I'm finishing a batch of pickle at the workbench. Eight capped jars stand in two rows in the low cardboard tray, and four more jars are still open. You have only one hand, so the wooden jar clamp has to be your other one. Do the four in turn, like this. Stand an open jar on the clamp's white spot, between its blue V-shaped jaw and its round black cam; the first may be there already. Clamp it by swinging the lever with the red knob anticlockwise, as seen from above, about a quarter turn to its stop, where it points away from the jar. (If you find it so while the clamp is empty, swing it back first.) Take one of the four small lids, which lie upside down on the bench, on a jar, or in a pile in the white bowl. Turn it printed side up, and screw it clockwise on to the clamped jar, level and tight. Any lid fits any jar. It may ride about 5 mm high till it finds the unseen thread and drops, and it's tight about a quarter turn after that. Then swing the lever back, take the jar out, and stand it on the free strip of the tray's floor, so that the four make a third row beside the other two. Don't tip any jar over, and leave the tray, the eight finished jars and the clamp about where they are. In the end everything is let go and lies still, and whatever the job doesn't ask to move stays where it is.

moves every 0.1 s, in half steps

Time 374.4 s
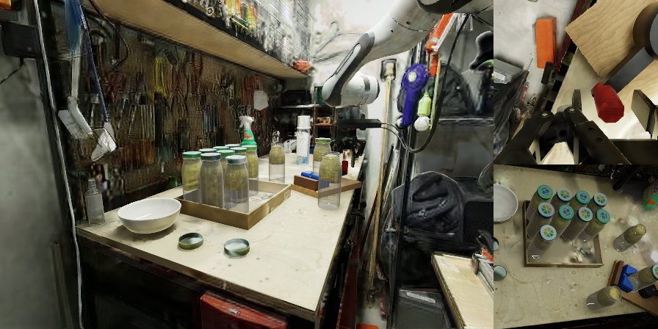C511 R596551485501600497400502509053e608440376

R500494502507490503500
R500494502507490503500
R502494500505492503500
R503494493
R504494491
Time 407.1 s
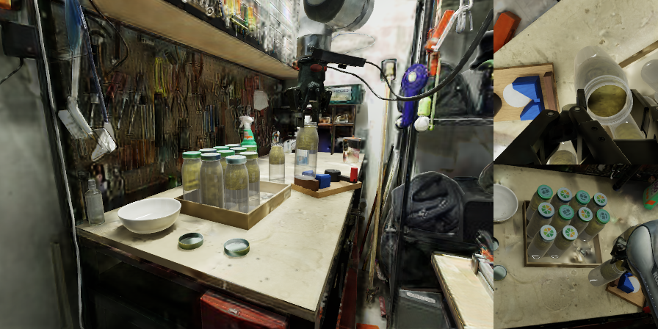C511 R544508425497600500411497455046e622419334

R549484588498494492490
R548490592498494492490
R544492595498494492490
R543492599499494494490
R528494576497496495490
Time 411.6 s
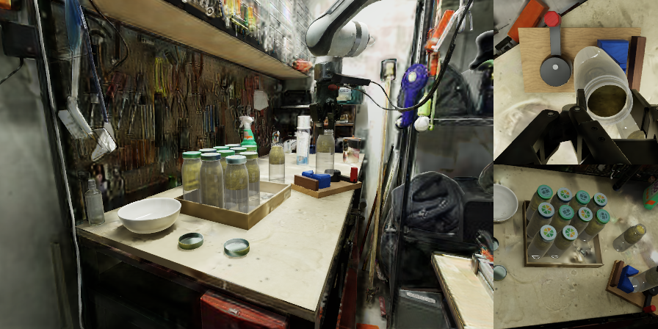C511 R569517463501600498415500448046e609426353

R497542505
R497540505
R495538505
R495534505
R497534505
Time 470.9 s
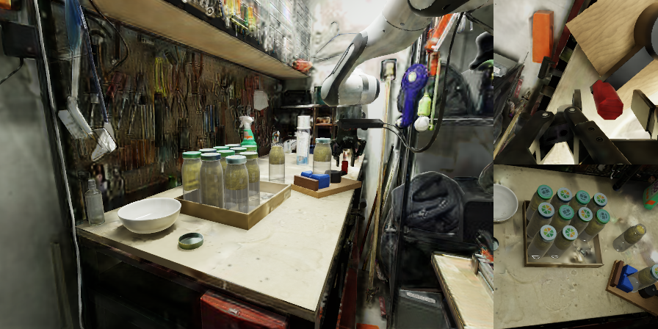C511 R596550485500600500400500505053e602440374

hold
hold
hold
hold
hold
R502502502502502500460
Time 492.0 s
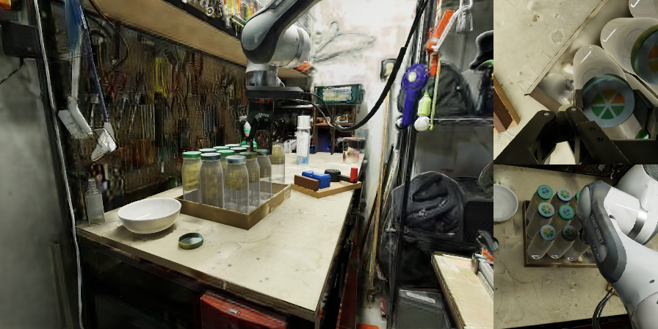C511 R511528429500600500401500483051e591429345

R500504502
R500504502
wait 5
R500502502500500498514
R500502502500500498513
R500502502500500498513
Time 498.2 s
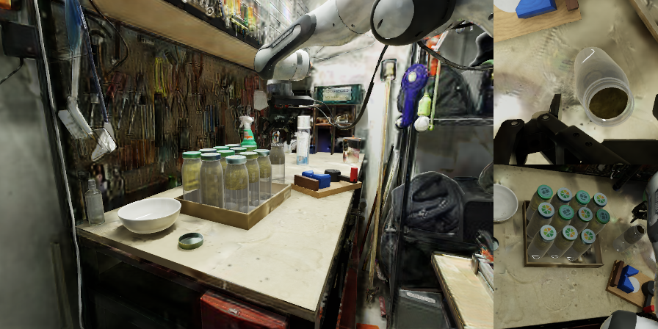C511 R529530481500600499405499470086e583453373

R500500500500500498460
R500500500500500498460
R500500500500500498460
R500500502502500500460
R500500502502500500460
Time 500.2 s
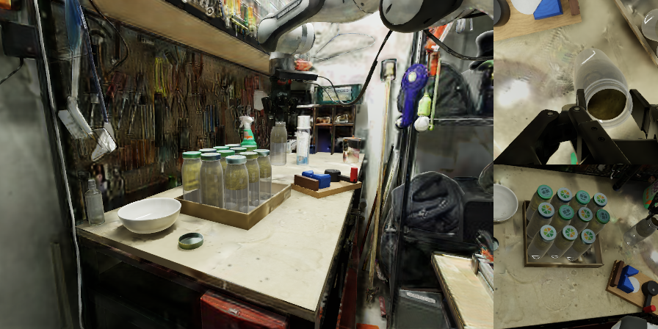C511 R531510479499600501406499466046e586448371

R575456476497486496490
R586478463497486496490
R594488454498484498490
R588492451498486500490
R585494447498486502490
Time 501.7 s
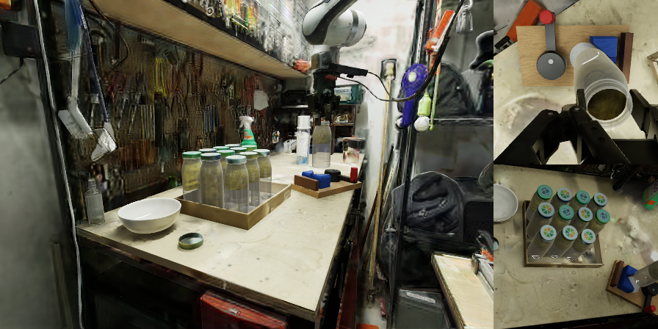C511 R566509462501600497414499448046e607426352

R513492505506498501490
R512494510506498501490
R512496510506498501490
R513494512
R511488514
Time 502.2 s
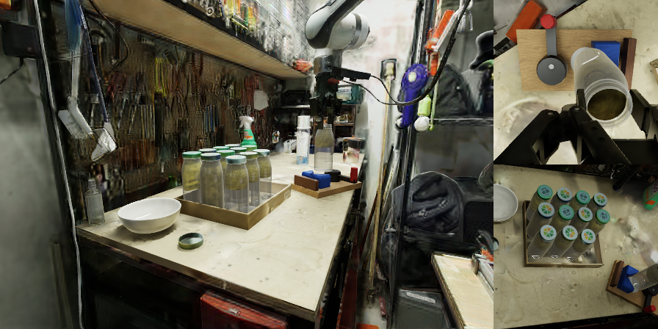C511 R567512461501600498415499447046e608425351

R509482514
R508478517
R506476517
R506476517
R506476517
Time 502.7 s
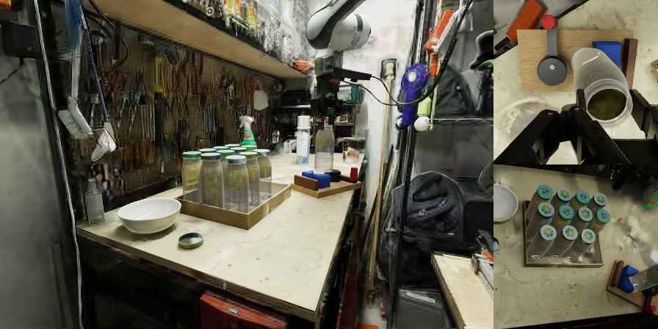C511 R568512461501600498415500447046e609425351

R503480516
R502484512
R500490510
R498496509
R497498507
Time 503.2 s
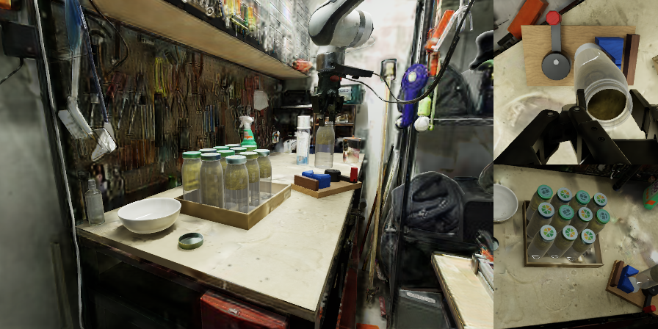C511 R569510462499600500415500447046e610425350

R497502505
R499502504
R501504504
R501504504
R501504504
hold
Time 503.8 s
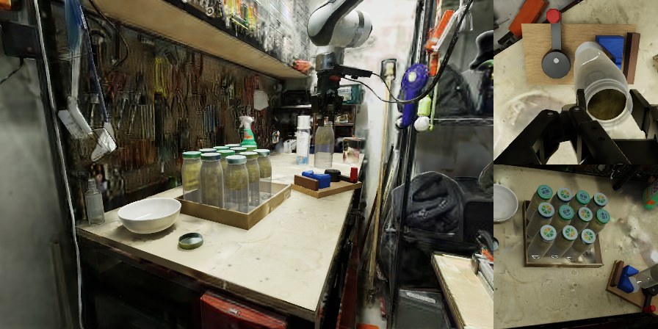C511 R568510463500600501415500447046e609425351

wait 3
R501498496
R501498496
R501522494
R501542494
R503556493
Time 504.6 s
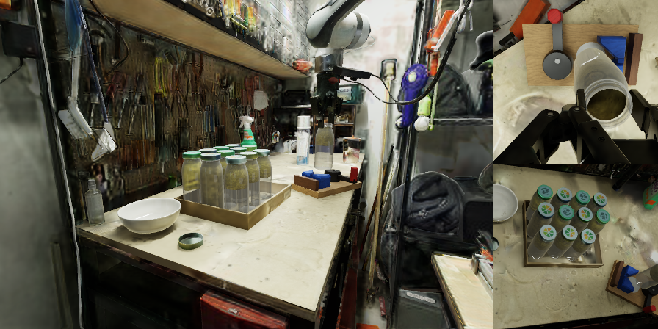C511 R569512463501600500415501447046e608425351

R501550494
R498548498
R496542499
R496538499503498505490
R495534497502498508490
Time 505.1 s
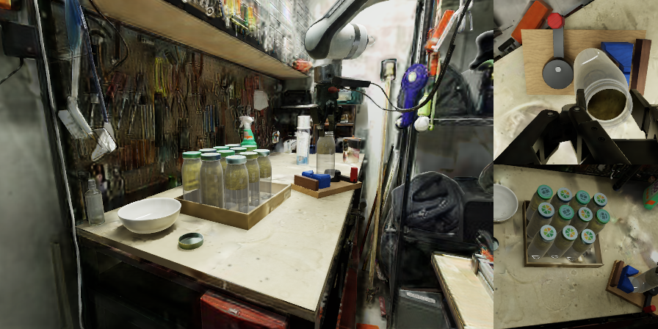C511 R569518463503600499415502447046e607426353

R493532497502500508490
R491532498504500507490
R491532498504500507490
R491532498504500507490
R491526498504500507490
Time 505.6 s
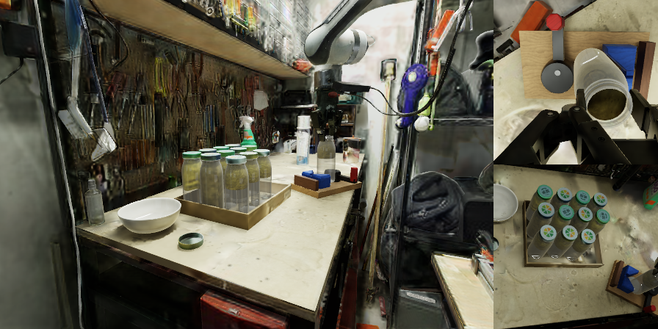C511 R570522463504600498415502447046e606427353

R491520498504500507490
R489514498504500507490
R489512498504500507490
R489512498504500507490
R491510498502500508490
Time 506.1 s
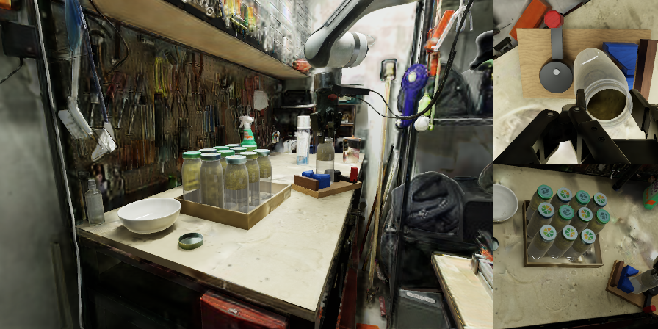C511 R569524463503600500415502447046e606427353

R495506495501500506490
R496502493
R496500493
R496500493
R496500493
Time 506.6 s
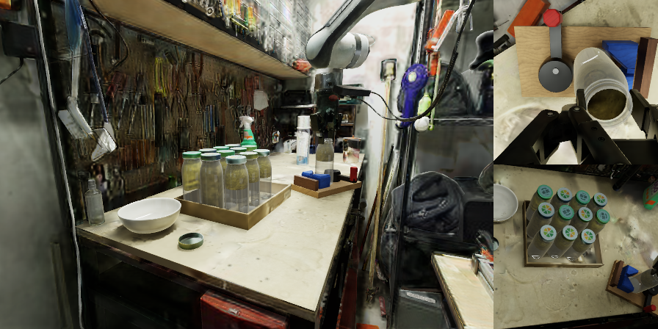C511 R569524463501600500415501447046e606427353

R496500493
R497500495
R499500496
hold
hold
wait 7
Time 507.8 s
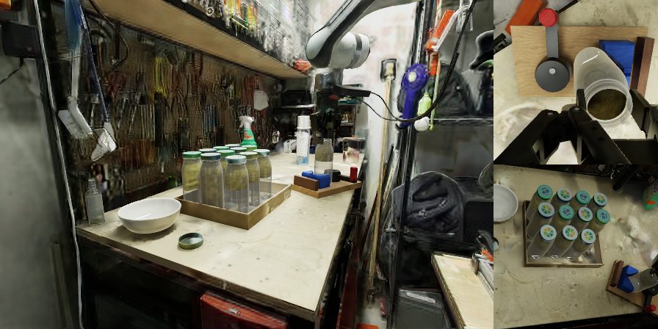C511 R568524463500600500415500447047e607426353

R502500498498500498517
R502500498498500498517
R502498498498500498518
R502498500500500500512
R505462503
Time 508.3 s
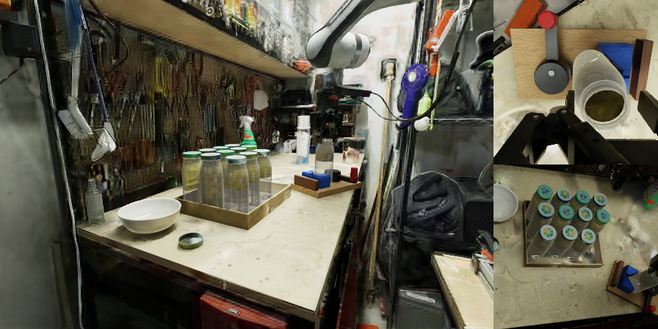C511 R569524462500600499415500447064e607426352

R507428503
R522422497
R538430494
R561458489
R577484486
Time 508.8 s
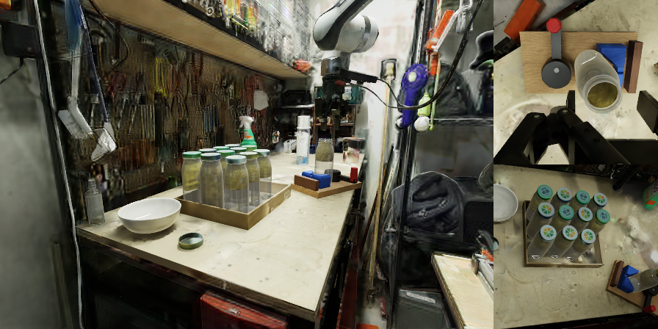C511 R573513461498600499415498447063e613424349

R592504479
R598512471
R579512475
R563520481504500497490
R552528485505500497490
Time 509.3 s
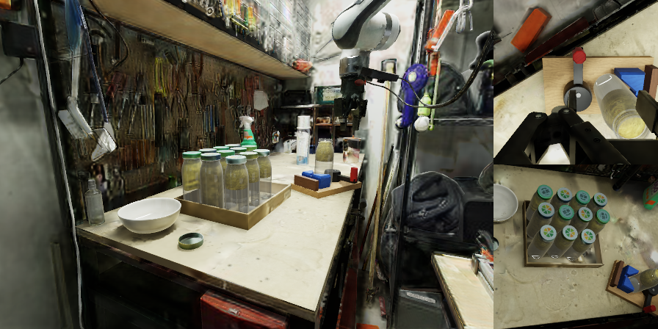C511 R586514456499600497415497447061e619422345

R542556493505498497492
R535580499507498496500
R526580505507498496500
R518588508507500496500
R513594514507500496500
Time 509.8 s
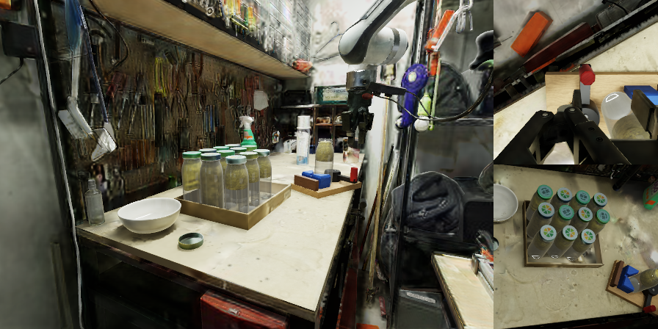C511 R591526453499600497415498447053e620421345

R508598517508500498500
R506584519506500499500
R506576521506502499500
R505564522506502499500
R505558522506502499500
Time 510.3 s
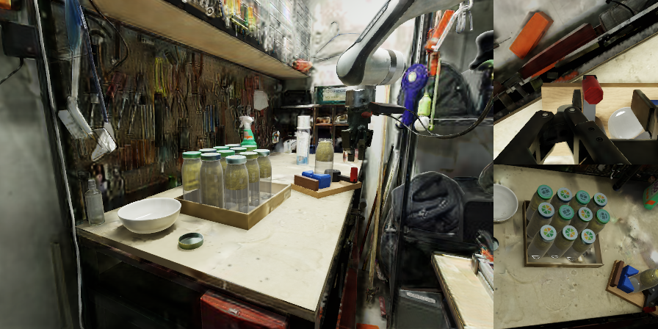C511 R592539453500600497415498447053e616423348

R505552522506502499500
R505544522506500499500
R505538522506500501500
R504534520508500500500
R504530520508502500500
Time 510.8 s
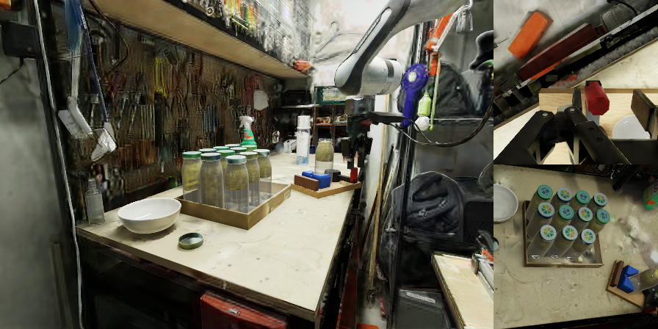C511 R592545453500600497415498447053e613424351

R504530518506502499500
R502530518506502499500
R502526520506500499500
R502520520508500498500
R502516520506500499500
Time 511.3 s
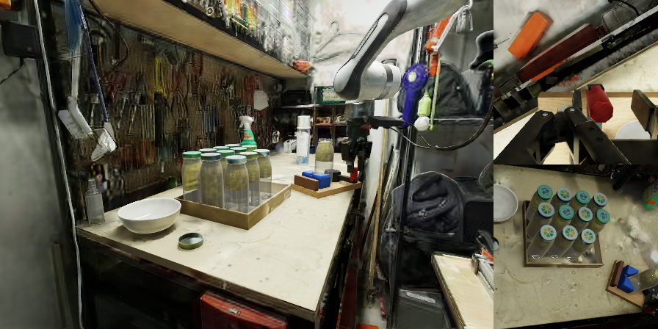C511 R592548453500600497415498447053e612425352

R502512518506500501500
R502510518506500501500
R502510518506502501500
R503510514
R502508510
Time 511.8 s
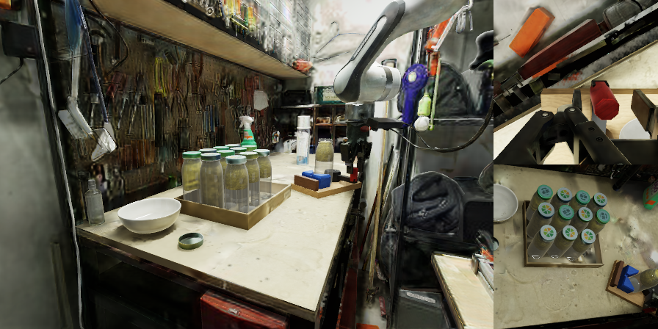C511 R592549455500600499415499447053e611425353

R501504504
hold
hold
hold
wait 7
R498498500500500500460
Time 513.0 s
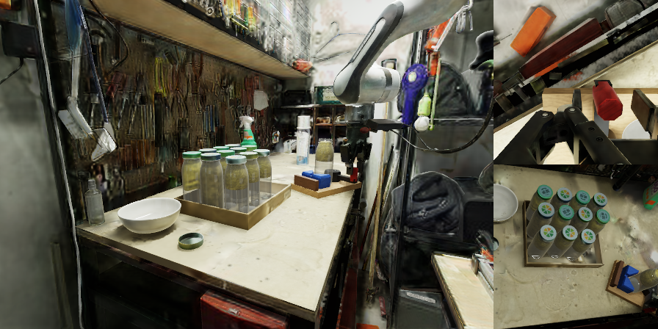C511 R592550455500600500415500447052e611426353

R498498500500500500460
R498500500500500500460
R498500500500500500460
R503500504500490500468
R509500506500480500476
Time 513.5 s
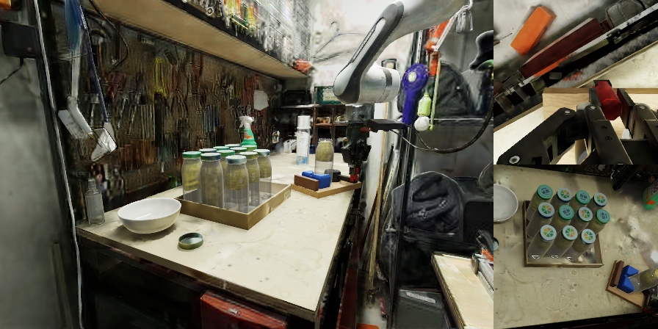C511 R593550456500600500416500446023e611426353

R512502510500472500476
R515502511500470500476
R519502514500462498490
R523502520498454498490
R523502524498446498490
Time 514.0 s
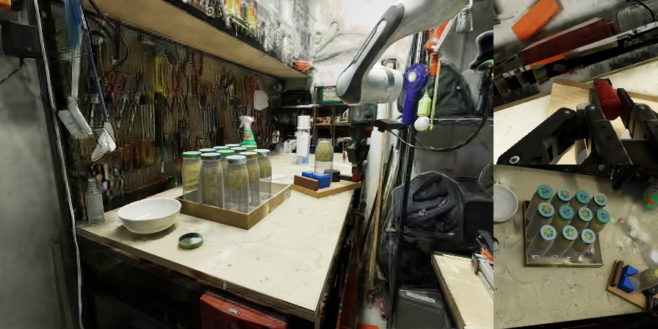C511 R596550458499600502430501429023e611426354

R524502528495444497490
R522504528495442497490
R521504530495442497490
R519504531493442495490
R517504533493442495490
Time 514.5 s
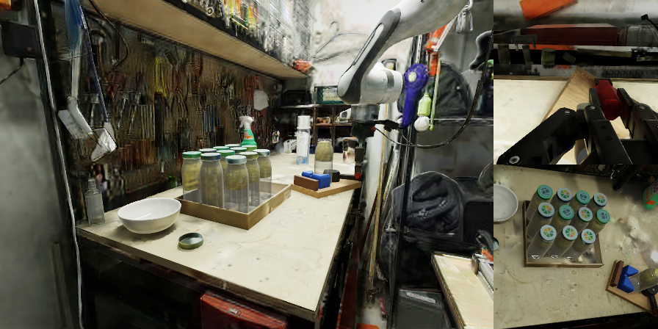C511 R599550464499600503458502409023e611428358

R515504534493442495490
R511504534493442495490
R509504535493440495490
R508504537493440495490
R504504538493440497490
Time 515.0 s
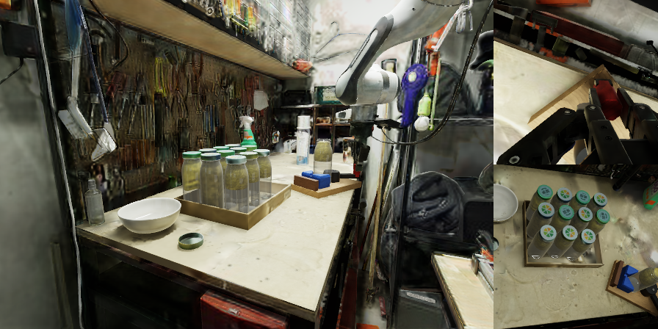C511 R601550470499600503491503400023e609430362

R500504539493440497490
R498504537493440497490
R494504538493440497490
R491504537493438497490
R489504537493438497490
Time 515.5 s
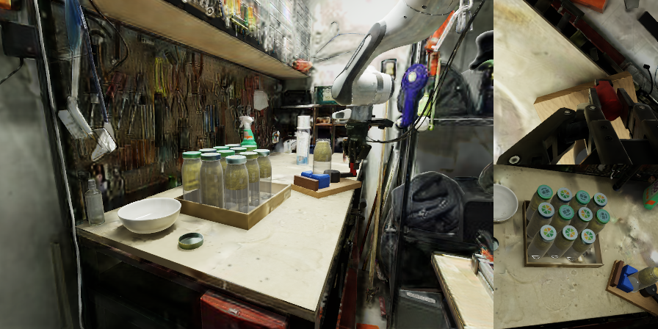C511 R601550477499600503527503404023e608433367

R485504536493440495490
R483504534493440495490
R480504533493440495490
R478504531493438495490
R476504530493438495490
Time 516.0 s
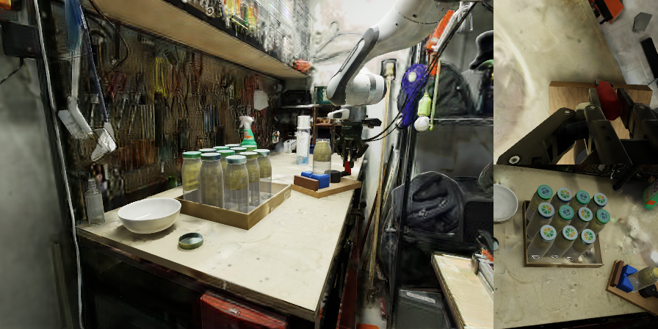C511 R598550484499600503558504419023e608437372

R473504526493438495490
R479506517493456495490
R488506509493472495490
R491506504493484495530
R491506506495486495530
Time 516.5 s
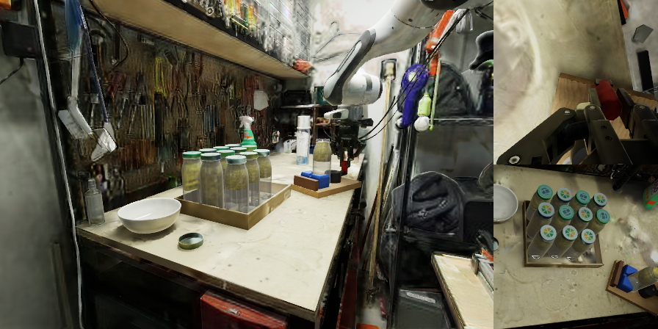C511 R596549486498600502572503431027e608439374

R498506498495502495530
R508508490495520495523
R516482488495522495514
R516452488495518495506
R516452488495512495500
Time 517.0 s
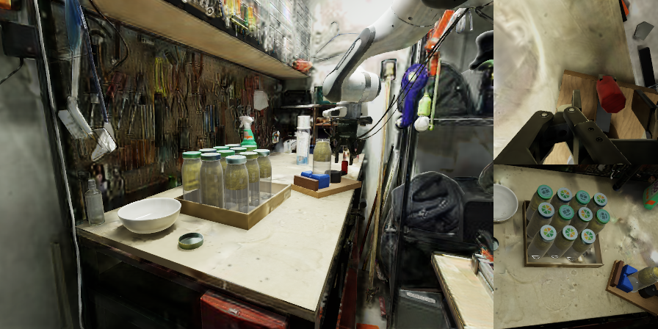C511 R595546486498600502570503428054e608438374

R514462489495510495500
R514482487494508493500
R514498487494508493500
R514504489496508493500
R514506491496506493500
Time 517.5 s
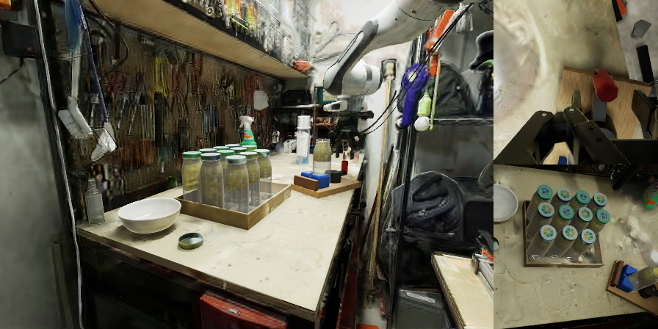C511 R595542486498600501568502427054e608437372

R511504492497506495500
R507504494
R504504497
hold
hold
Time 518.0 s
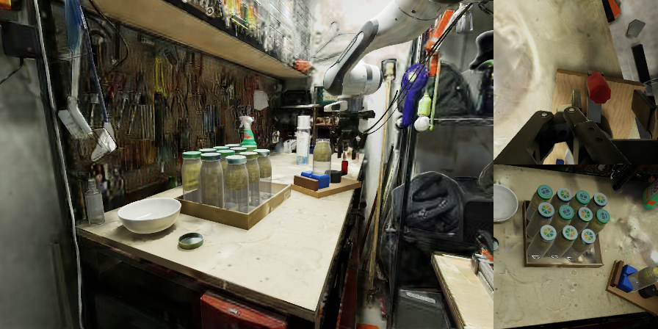C511 R596542485500600500567500425054e608437372

hold
hold
hold
hold
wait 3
R497480484500508500500
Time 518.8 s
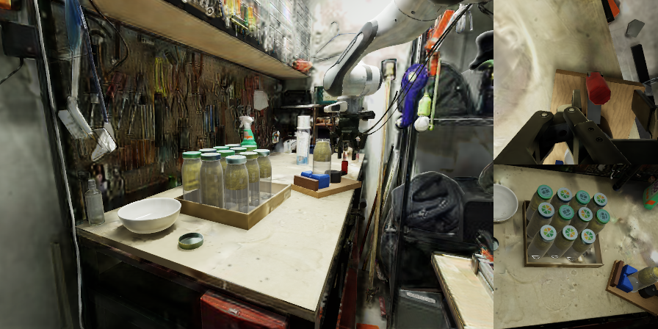C511 R597543485500600500566499425054e608437372

R493460467500516500500
R489460437500524500500
R485464409500530502500
R487474400500528502500
R490482392501528504500
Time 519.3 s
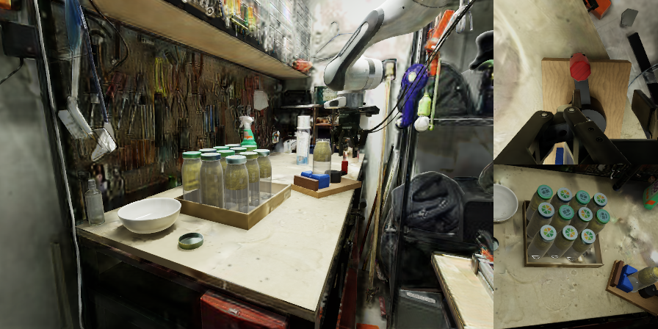C511 R594539476502600498554498416054e609432365

R490486392503530504500
R489490388505532503500
R489490410505526503500
R485490409505526505500
R483488408507528505500
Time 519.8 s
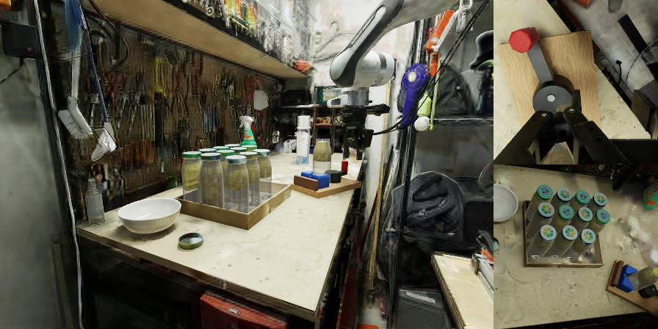C511 R592538460502600497538496408054e614425354

R479490400507532503500
R481488420507524503500
R473488420507526505500
R465488420507530505500
R459490413507532505500
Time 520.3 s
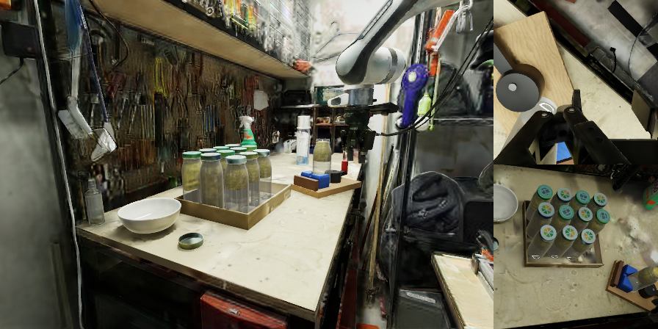C511 R588538446502600497520496402054e619421345

R448490409507534505500
R442490410507534505500
R441488412509536504500
R436490417509536502524
R435490422509536502524
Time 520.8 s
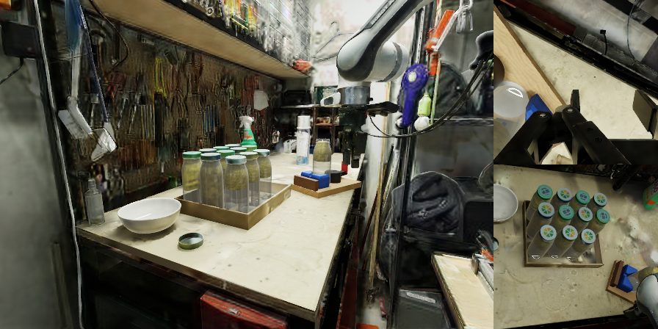C511 R577539430502600497498497400060e623419336

R431490425507536503521
R452490449507526505512
R451492451507526505500
R449492450507528505500
R436494440507532503500
